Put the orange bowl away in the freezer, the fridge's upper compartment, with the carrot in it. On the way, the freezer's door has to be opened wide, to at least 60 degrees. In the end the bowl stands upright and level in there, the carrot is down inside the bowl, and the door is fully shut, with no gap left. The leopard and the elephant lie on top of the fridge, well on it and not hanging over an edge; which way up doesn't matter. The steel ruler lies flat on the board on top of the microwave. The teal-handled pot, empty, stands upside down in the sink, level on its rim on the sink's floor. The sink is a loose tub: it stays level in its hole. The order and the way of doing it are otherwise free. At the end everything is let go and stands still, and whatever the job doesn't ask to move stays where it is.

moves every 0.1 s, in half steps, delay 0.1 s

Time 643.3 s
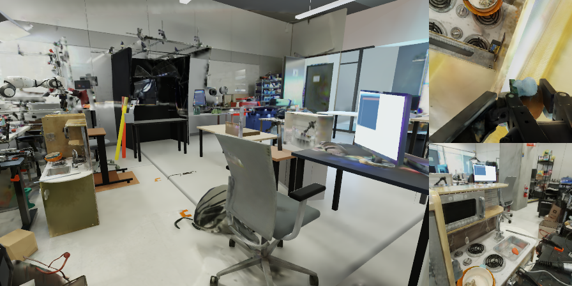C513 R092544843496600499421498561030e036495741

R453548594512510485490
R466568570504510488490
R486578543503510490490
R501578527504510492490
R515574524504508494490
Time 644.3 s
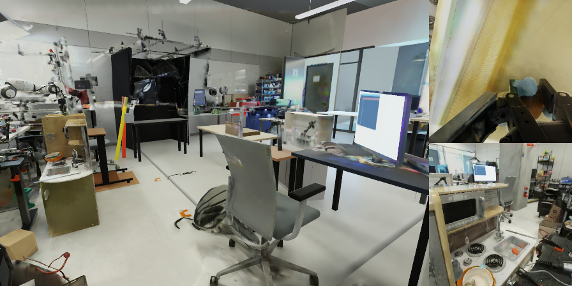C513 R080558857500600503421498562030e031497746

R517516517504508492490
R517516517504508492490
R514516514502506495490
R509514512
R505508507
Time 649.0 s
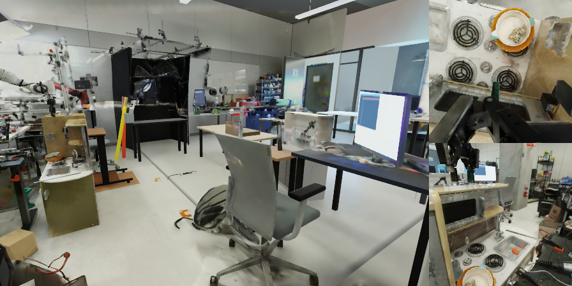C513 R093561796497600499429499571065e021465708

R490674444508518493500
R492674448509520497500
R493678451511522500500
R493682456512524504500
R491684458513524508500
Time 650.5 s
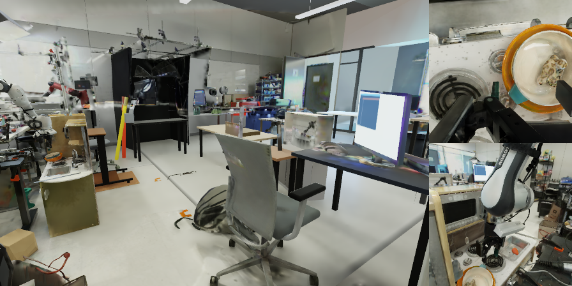C513 R087637777488599511456484588065e045482720

R505500496
R505500496
R504500494
R500502494
R498502494
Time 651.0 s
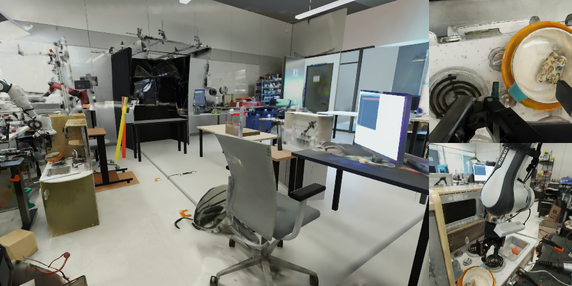C513 R087637777488598513457483589065e046482719

hold
hold
hold
hold
hold
R502522506504500501465
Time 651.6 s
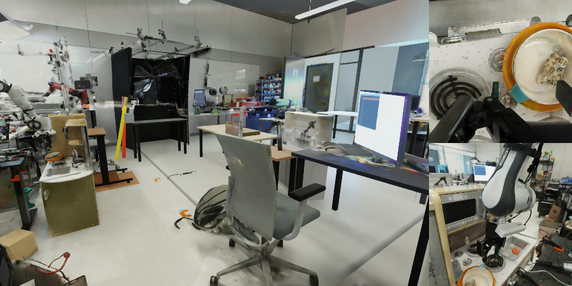C513 R087637776488598513457483589065e046483719

R504548511509500501465
R504582516511502500467
R505610519508502499477
R506612523504502499487
R507604531499500498500
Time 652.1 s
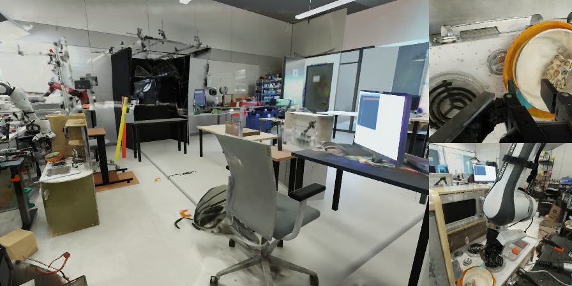C513 R086646777489598517457480588032e051488720

R501576521
R493552509498500501500
R496530501
R502516499
R508508504
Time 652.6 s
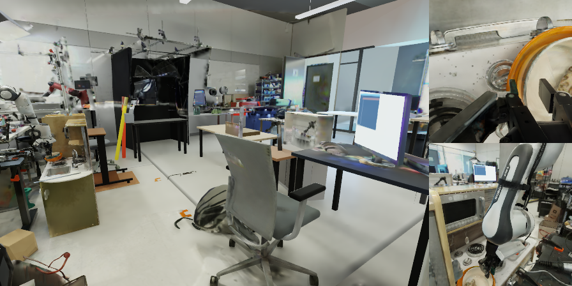C513 R084657778489598517458479588030e056497724

R508506504
R508506504
R508506504
R508506504
R507506502
R505506502
R501506502
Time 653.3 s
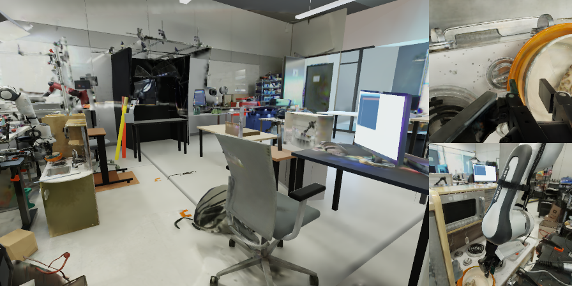C513 R085657778489598517458480588030e057498724

hold
hold
hold
hold
hold
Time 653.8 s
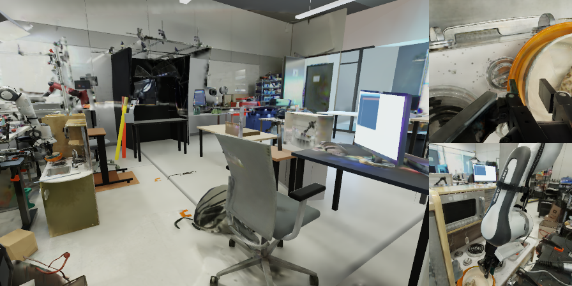C513 R085658779489598517457480588030e057498725

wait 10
R499496498498500501470
R499496498500500500470
R500496500500498500472
R500496500500498500482
R500496500500498500492
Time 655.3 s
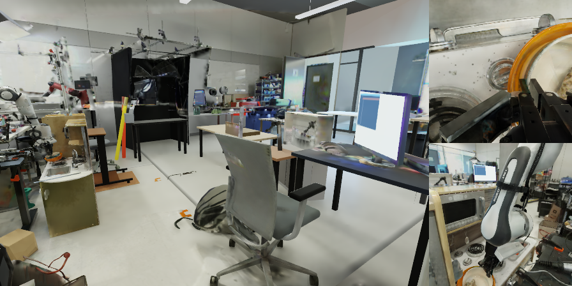C513 R085658778489598517458480588006e057498725

R500496500
R502496499
R502496499
R500496500
hold
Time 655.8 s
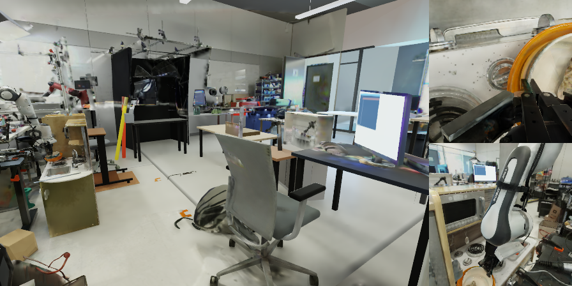C513 R085658779489598517458480588004e056498725

hold
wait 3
R505490502497500499496
R513480506496498499496
R516478514494504502496
R514478522496512501496
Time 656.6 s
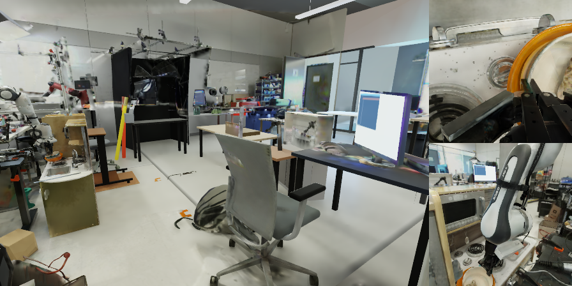C513 R086657779488598516457481588004e056497725

R510484526495522504496
R503494525494528506496
R499498522493532509496
R501498521493534511496
R501498521495536510496
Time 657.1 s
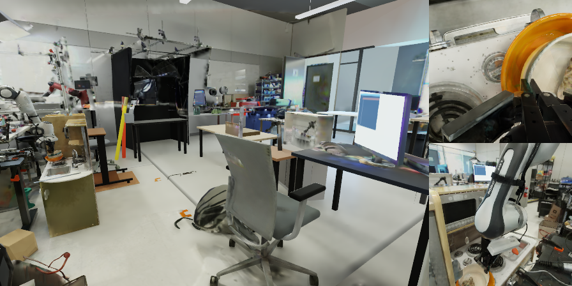C513 R087654781487598513467483593004e053496727

R501498521495536510496
R501500521493536509496
R499500522493536509496
R500502523493536509496
R501504525493536511496
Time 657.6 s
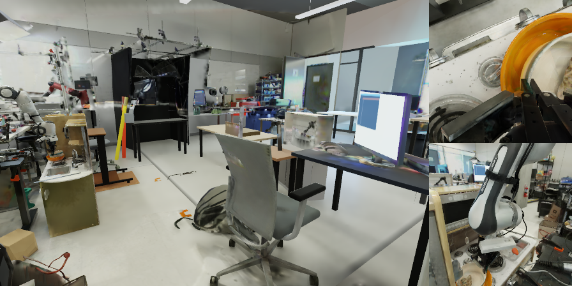C513 R087653783483598511486486598004e051496730

R500506523493536511496
R503508525493536511496
R499506520495536508496
R495502517495534508496
R496504512498526505496
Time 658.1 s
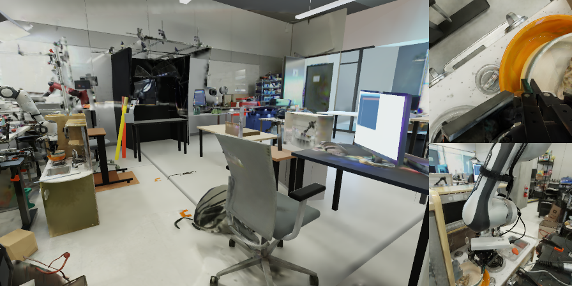C513 R086652786480597510505490599004e049496732

R497506510499518504496
R499506509501512502496
R501506508501510502496
R501506508501508502496
R501506508501508502496
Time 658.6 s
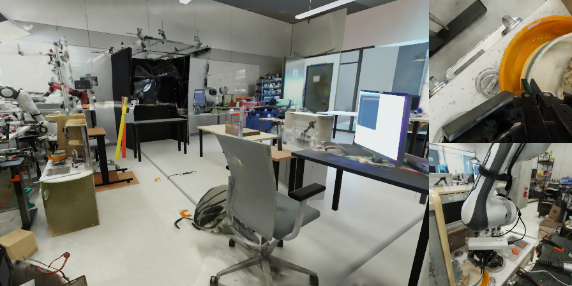C513 R086652786479597511512491599004e049496732

R501506508
R500506506
R499506504
R501508502
R503508501
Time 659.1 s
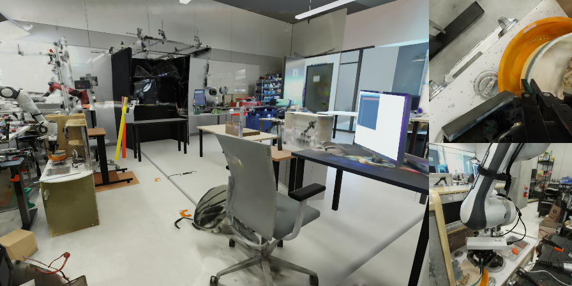C513 R085651787479597512515491598004e048496732

R503508501
R502506499
hold
hold
hold
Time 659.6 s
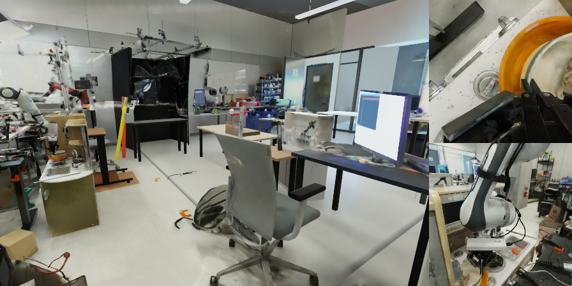C513 R086653787478597512516491598004e048496733

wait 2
R494466489497498499496
R487436477494498500496
R490408472
R490388465496500499496
R512402438500506500496
R529426409503512501496
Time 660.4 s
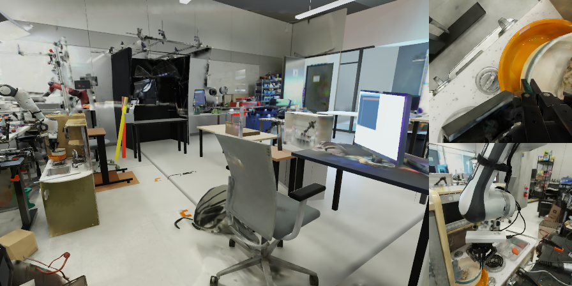C513 R087644786478597511516492598004e046492731

R553462381503520501496
R568490365502524499496
R573524372502522499496
R573548384501522497496
R565568410503518497496
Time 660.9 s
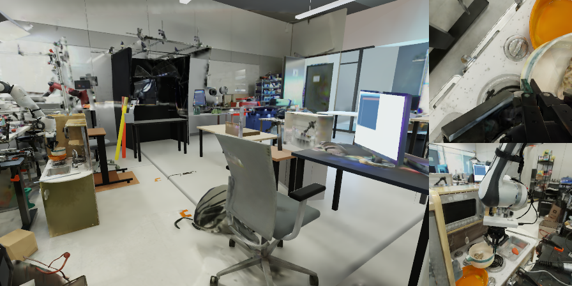C513 R100640767480597514530492595004e049487722

R562584431505516496496
R551586454506510498496
R543582472506504498496
R523564477503500497496
R506546475501498496496
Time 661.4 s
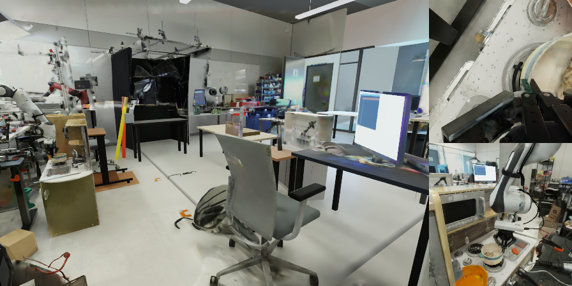C513 R108652753480597517540492591004e058494718

R498526484
R499512492
R501502497502498495496
R501502497502498495496
R501502497502498495496
R501502497502498495496
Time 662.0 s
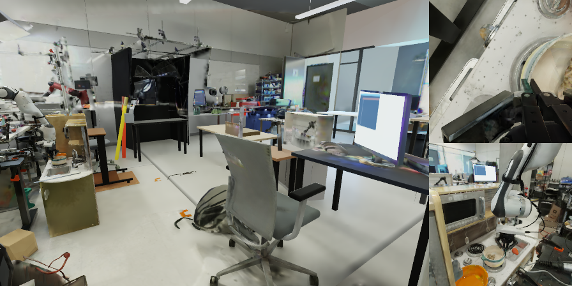C513 R109656751480597516540493591004e060498718

hold
R496502495
R496500495
hold
hold
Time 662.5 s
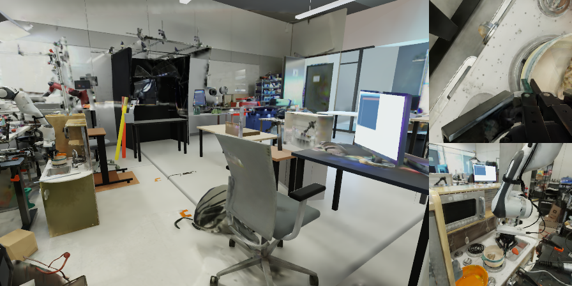C513 R109657751482597517539491592004e061498718

hold
hold
R497498499500500500536
R497498499500500500536
R497498499500500500535
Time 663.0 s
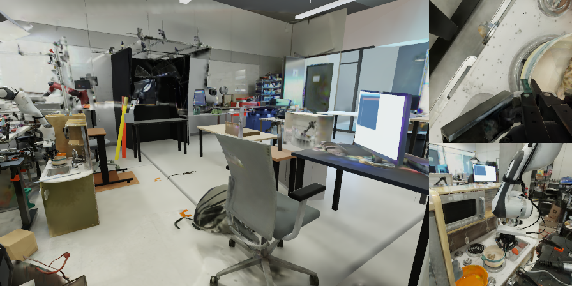C513 R109657750482597517539491592009e061498717

R500496500500500500526
R503496501500500500516
R503494503500500500508
R503494503
R503496503
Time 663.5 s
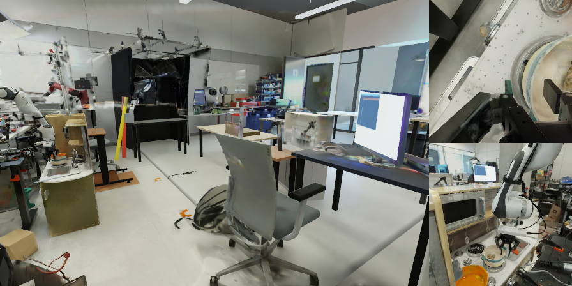C513 R109657750482597517539492592040e061498717

R501496502
hold
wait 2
R491468488497500503508
R486436478493500505508
R499432496497504492506
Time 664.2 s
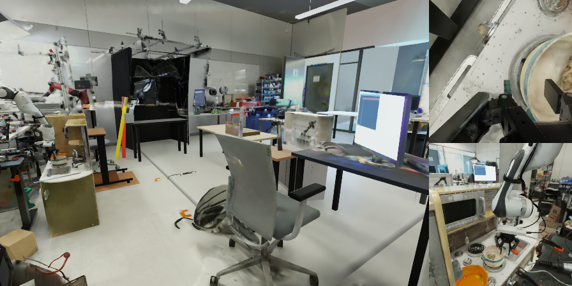C513 R109656750483597517539491592045e060497717

R515436518500508481500
R521450548506518468500
R523466568509526461500
R513480572507524468500
R509488565504518475500
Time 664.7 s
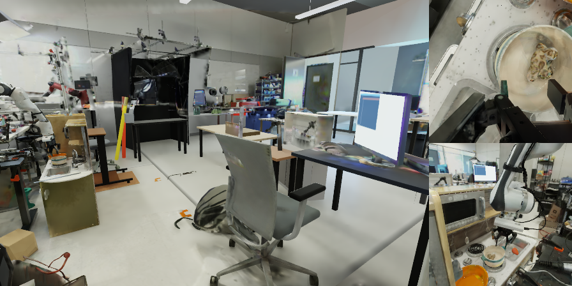C513 R114645757499598521543482588048e055490717

R508494540502514487500
R509498518501510491500
R508502504501508496500
R508504497499506498500
R504506499
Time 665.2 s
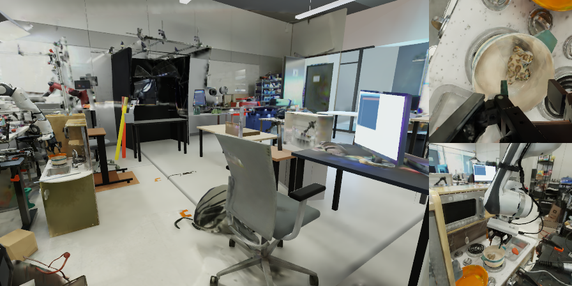C513 R114643764508597522545477586048e053490720

R504506499
R504506499
R504506499
R502506499
R502506499
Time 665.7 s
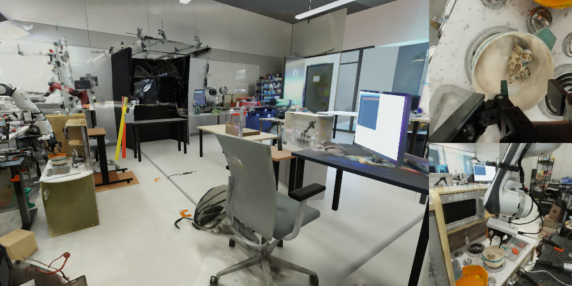C513 R115643764509597522547477585048e053490720

R500506500
R500504500
hold
hold
hold
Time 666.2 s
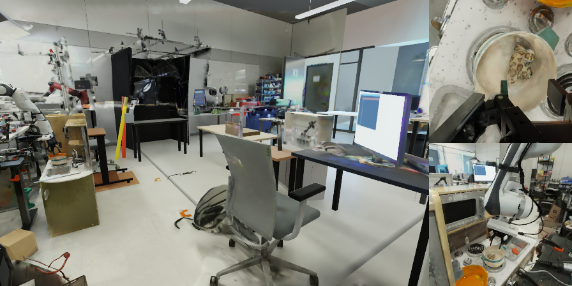C513 R114644763509597522547477585048e054491720

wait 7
R509528512503490501500
R514554522505478502500
R512590534507468502500
R511616541506464500500
R512610538504472501500
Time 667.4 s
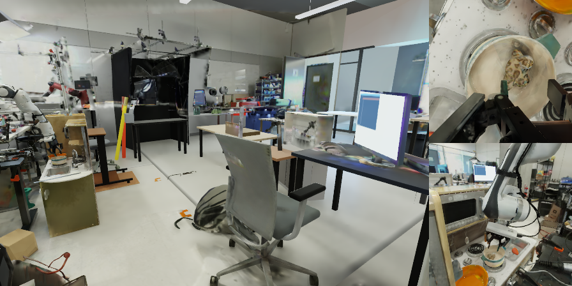C513 R115650767506597523539476589048e057495720

R514596538502482499500
R502564523502490499500
R492538507503494501500
R490516502
R496504499
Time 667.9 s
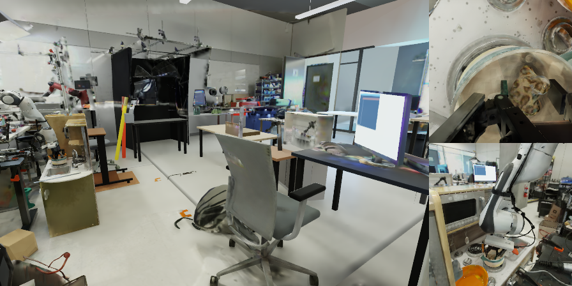C513 R114665770503597523533477592048e064508723

hold
hold
hold
hold
hold
hold
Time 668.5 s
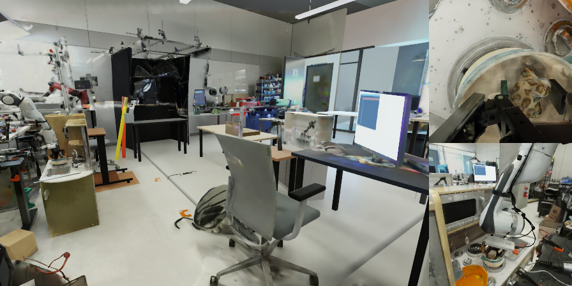C513 R114665770503597524531476592048e064508722

hold
hold
hold
hold
hold
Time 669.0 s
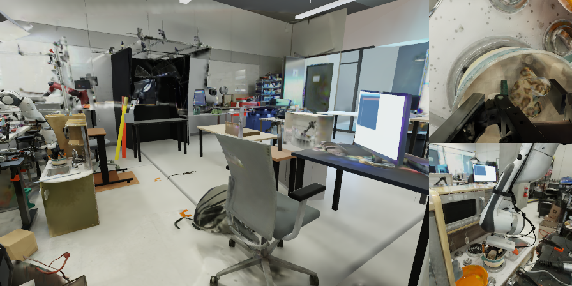C513 R114665770502597525531475592048e065508721

hold
R500500500497500499460
R500500500497500499460
R500500500497500499460
R501500497498500501464
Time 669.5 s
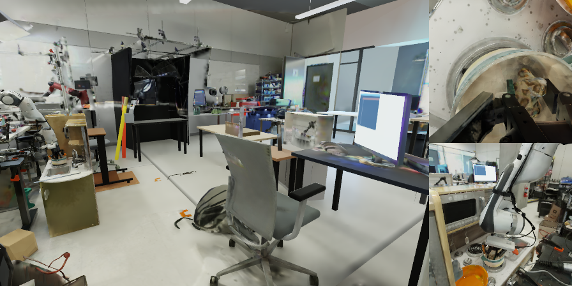C513 R113665770502597525531475592035e065508721

R501500497498500501467
R501498497498500501467
R499498498500500500467
hold
hold
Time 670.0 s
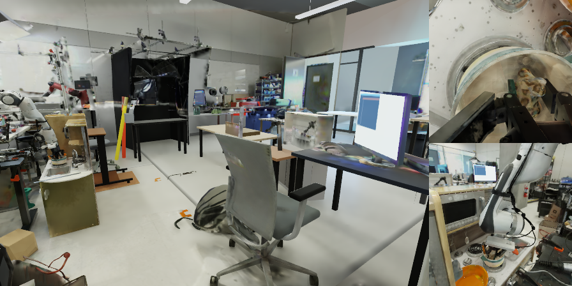C513 R114665770503597524530476592033e064508722

hold
R489466487499502504490
R478434474501504508490
R467386463498502507490
R457346456496502506490
R428326473497502503490
R401320491499504504490
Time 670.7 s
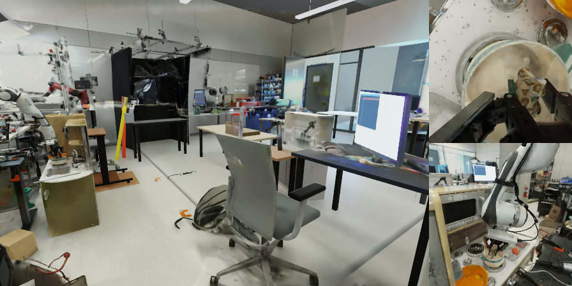C513 R114653767503597524531476592033e059498720

R381324507499504504490
R376328511500504506490
R382330515499504504490
R392330518499506504490
R406330530499504504490
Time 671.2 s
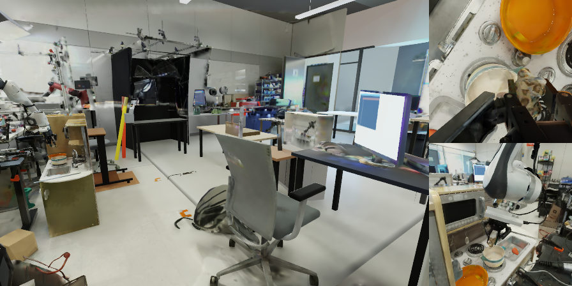C513 R099623773504597525534475591033e037475715

R418332538498504505490
R435332551
R449334559
R454336561
R459338564
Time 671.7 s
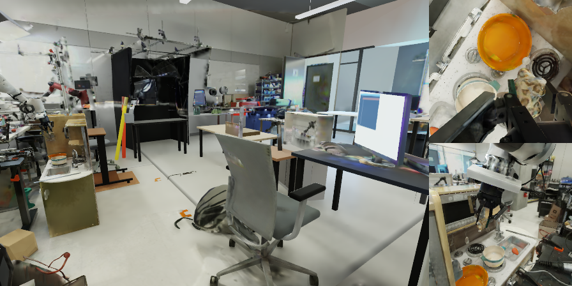C513 R087592786503596526535474590033e017463704

R461338563494502500490
R462338565492502501490
R467342567492502501490
R473346572490502502490
R474362588490502502490
